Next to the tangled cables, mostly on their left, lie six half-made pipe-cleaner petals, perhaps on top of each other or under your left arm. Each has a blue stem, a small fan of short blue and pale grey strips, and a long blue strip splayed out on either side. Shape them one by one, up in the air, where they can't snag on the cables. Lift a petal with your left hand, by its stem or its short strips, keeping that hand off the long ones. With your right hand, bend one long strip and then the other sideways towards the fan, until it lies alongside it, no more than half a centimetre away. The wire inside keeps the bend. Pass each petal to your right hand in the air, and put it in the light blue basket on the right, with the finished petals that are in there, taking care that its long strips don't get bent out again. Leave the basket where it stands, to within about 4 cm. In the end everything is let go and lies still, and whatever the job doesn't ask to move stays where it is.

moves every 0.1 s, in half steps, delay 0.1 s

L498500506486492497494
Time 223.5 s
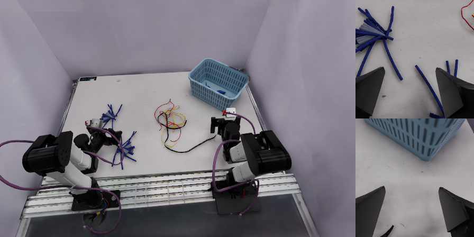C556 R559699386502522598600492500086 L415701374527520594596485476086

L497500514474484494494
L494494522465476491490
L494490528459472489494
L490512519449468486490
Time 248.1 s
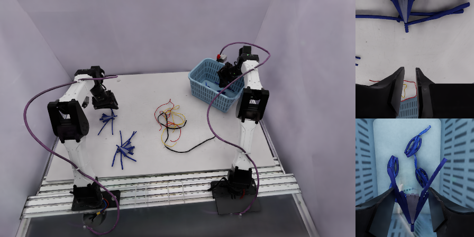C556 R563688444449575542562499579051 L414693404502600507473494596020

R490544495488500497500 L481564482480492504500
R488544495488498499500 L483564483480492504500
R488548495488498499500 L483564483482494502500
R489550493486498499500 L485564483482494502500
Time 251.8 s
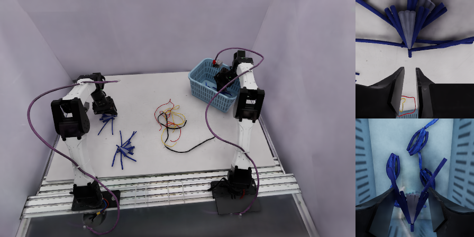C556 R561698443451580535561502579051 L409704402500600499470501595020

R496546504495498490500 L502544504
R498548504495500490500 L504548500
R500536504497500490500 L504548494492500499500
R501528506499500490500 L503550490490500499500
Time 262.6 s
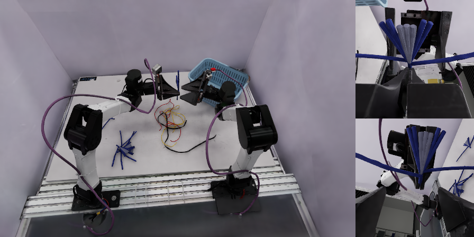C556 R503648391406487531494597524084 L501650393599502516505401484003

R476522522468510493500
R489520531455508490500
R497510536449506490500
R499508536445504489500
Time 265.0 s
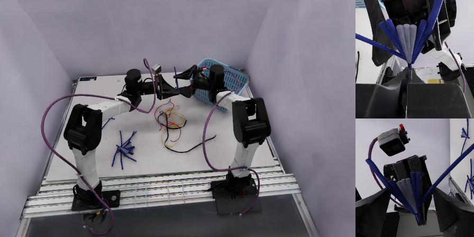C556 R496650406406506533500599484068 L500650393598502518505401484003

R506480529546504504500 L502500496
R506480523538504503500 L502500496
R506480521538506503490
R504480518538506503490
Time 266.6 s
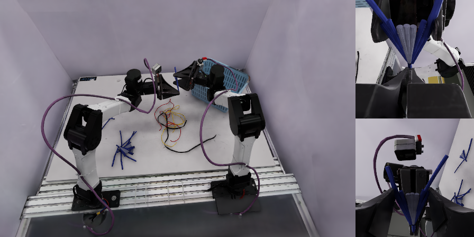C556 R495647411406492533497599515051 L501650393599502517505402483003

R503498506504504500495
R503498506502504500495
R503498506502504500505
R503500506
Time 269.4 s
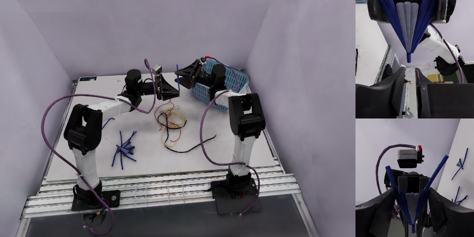C556 R497646414409490539497598518051 L501650392599502515504401484019

R479502464498480498500 L501498514504490498500
R479502464498480498500 L501498516504490498500
R481502466496482498500 L501492514506492499500
R512504477498484496500 L471496512504490500500
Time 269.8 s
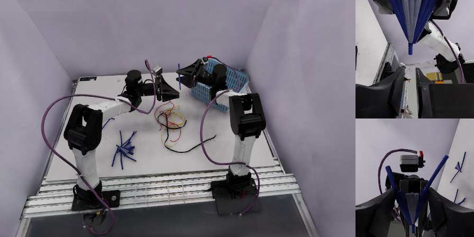C556 R498646416409490541498598519051 L500651391599503513505401486020

R547504490500488494500 L441500507502488504500
R552502500502494494500 L442500503500490504500
R569504516511498485500 L427504508495484512500
R574506524520498476500 L421514511487480517500
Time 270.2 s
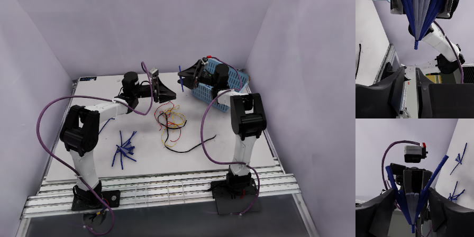C556 R502647414407492535499598520051 L496653391598504518507401488020

R557508519518498477500 L437524507484484519500
R560516521520498472500 L431536510478480522500
R559528519523498466500 L429548512472476528500
R566526524527496460500 L419558511465472531500
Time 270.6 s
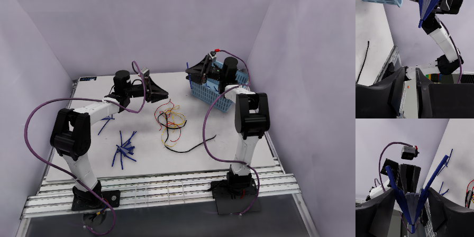C556 R510646418406497535509594531051 L487654392596513525514401496020

R572528524530498458500 L411558511463468535500
R574536522528498456500 L411560509463468535500
R573550520526496456500 L413562505461470537500
R569556518522496456500 L413560503459470537500
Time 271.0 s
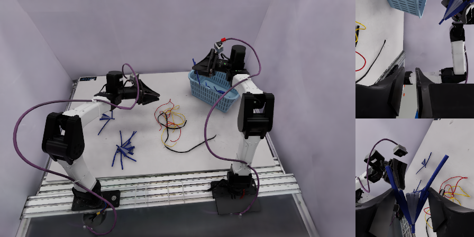C556 R520644424407508536527582550051 L475660394588531536527405515020

R569560514522496458500 L413554505459470535500
R571556510520496457500 L415542507463470535500
R573552510522498456500 L415534505465472535500
R575546512524498456500 L415534505465472535500
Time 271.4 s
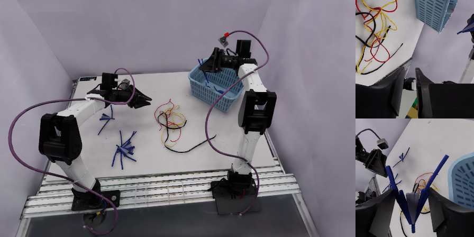C556 R529647429410521538542565563051 L464669395575553540538416539020

R575546510524498456500 L415536503463472535500
R575544510524498458500 L414544501461470535500
R577544512524498458500 L414554501459470535500
R577544514524498456500 L412564501455470534500
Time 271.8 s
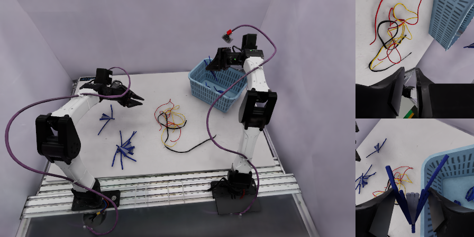C556 R539650434415532542553543573051 L453671396560568542543429556020

R577544516524498456500 L412570501451468534500
R573556518522498454500 L410570499451468534500
R569566520520498453500 L410566495451466534500
R556582521512496455500 L408562494451466534500
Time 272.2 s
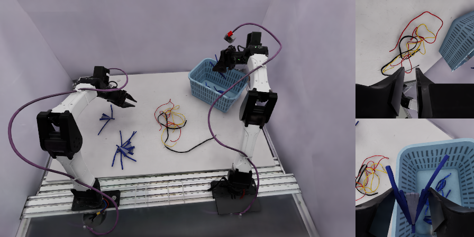C556 R547653438422541547559521578051 L443677398544581537544444570020

R544594522506496456500 L406562494449464532500
R527600516495498461500 L404562492449464532500
R511602507489500469500 L405564486449464532500
R496596500484500475500 L407562482451466530500
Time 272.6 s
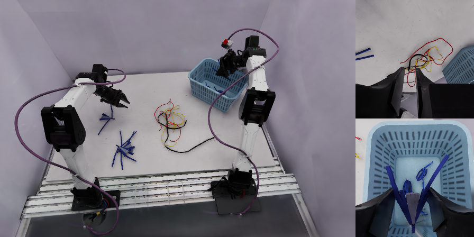C556 R555665443433555550561501580051 L430684400524593526538466586020

R484594497480498478500 L411558481451466530500
R484596499479500482500 L415558481456470526500
R490596499479500482500 L421556479460474523500
R494582496481502484500 L428558474464478519500
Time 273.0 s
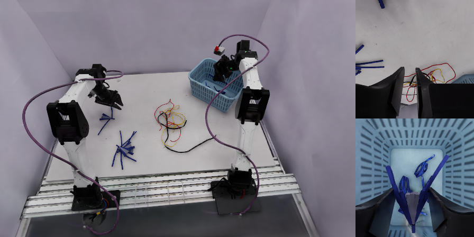C556 R552677445439564546560499580051 L420690402509599514529484594020

R496568496485502485500 L434554476469482515500
R494560496485500487500 L444550479475486512500
R494554496487500489500 L451546482479488508500
R497544494489500493500 L463538481483490507500
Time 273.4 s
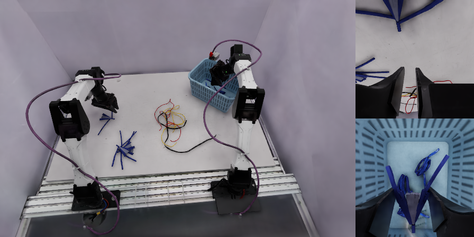C556 R550686446444571543560499580051 L412696401502600505523494597020

R499538490489500493500 L467536483484492505500
R499528490490500495500 L471540484486494503500
R499530490490500495500 L471544484486494503500
R497528490490500497500 L473540484486496501500
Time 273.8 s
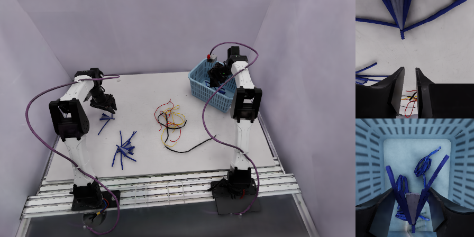C556 R550690446447574542560499580051 L410698401500600504522496598020

R497526490490500497500 L475540482486496501500
R497526490490500497500 L475544482486498501500
R497526492490500497500 L475546482486498501500
R495526490490500497500 L477546482486498501500
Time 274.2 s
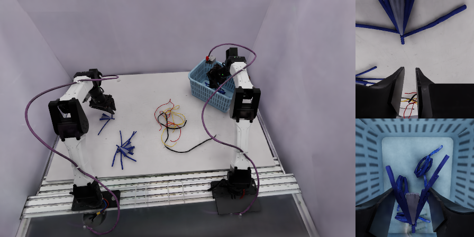C556 R550693447448575540560499580051 L408700401500600505520495598020

R495520488490500497500 L480542480486498501500
R497516486490500499500 L482536478486500501500
R499512486492500499500 L484532479486500501500
R501512486492500501500 L484530479486500501500
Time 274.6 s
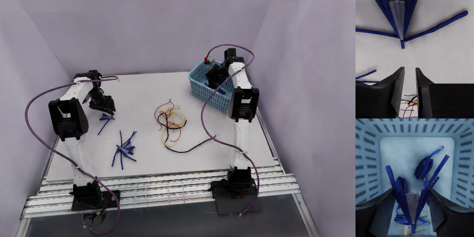C556 R549694447449576540560498580051 L407701401500600504519496598020

R501512484492500501500 L484530479486500501500
R501512484492500501500 L484530479486500501500
R501512484492500501500 L486528479486500501500
R501512486492500501500 L492518481488500501500
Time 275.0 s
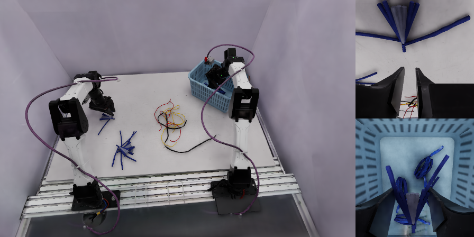C556 R549694447449577540560498580051 L406703401500600503519497598020

R501510488494500501500 L499506486492500501500
R501508490 L503498490
R500506494 L502494494
R500504496 L504494498
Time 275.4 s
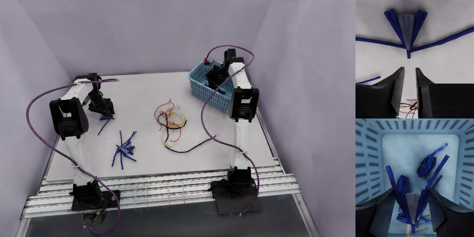C556 R549696445449578538560501580051 L405706400499600499519501598020

L504496500
R500496502 L504496502
R500496502 L502496504
R498494502 L500496504
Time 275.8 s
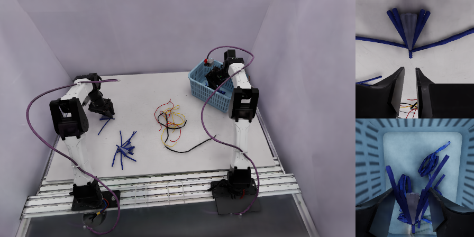C556 R549697445449578537560502580051 L405706399499600498519502598020

R498494502 L500496504
R498494504 L500496504
R498492504 L500496504
R498490504 L500496504
R500490504 L500496504
R500490504 L500496504
R500492504 L500496504
R500492504 L500496504
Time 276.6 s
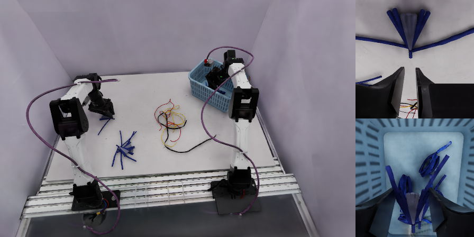C556 R549697445449578536560502580051 L405706399499600498519502598020

R500492502 L500496504
R500494502 L500496504
R500504502500500498500 L504506502502502500500
R500514502498500496500 L510514505
R498524502497500494500 L510522503
R498532502495500492500 L512530501
R498542502493500489500 L512536499
R498550502491500487500 L510538497
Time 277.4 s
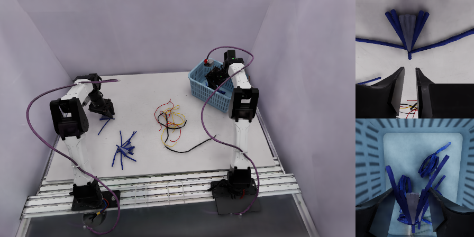C556 R549697445449578537560502580051 L405707399499600499519501598020

R498548502491500487500 L510532499
R500550498491500487500 L508532499
R500546496491500489500 L508530499
R502544496491500489500 L508532497
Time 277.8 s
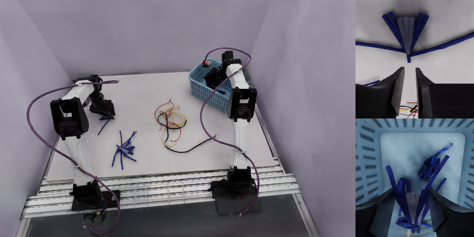C556 R548700446451579536560501580051 L405708400499600499519501598020

R500548496491500489500 L507532493
R500552496489500489500 L505528490
R500550494489500489500 L503526490
R500542496491500489500 L503524490
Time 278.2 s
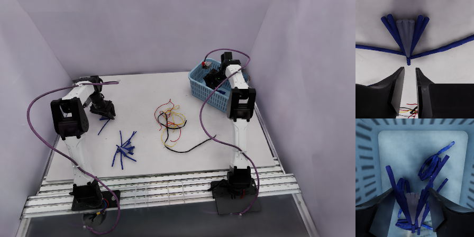C556 R548702446452581535560501580051 L405710399499600499519501598020

R502536494493500491500 L503520492
R502530494493500491500 L502520494
R502528494493500491500 L502518494
R502528494493500491500 L502516494
